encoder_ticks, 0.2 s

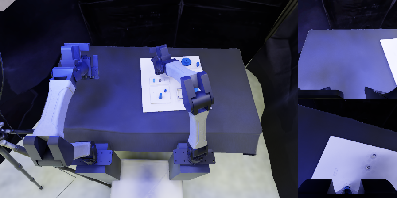R joints 19 117 83 -14 0 0, 483 -86 51, 64 21 -74, 32 -95 1, 10. L joints 0 73 72 -41 0 1, 340 247 227, 74 0 -67, -2 -100 -2, 73. Camera -162 -27 917, 47 0 -88, -1 -100 0
2267,3384,2997,1894,2052,2047,10,2044,2877,2869,1576,2048,2059,73

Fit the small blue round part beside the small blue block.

2267,3389,2992,1896,2052,2047,0,2044,2877,2869,1576,2048,2059,73
